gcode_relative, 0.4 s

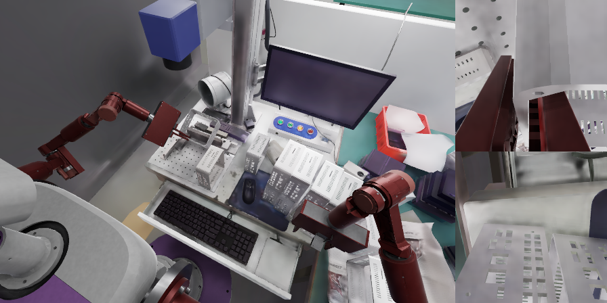R 321 -418 126, -1 2 -100, 7 100 2, 92. L 495 155 116, 30 -67 -68, 90 -5 44, 3. Camera 75 -249 789, 52 25 -81, 44 -90 0

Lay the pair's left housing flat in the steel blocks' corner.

T2 G91 G1 X-20.9 Y-0.1 Z-7.7 A-1.6 B11.7 C1.1 S0.0
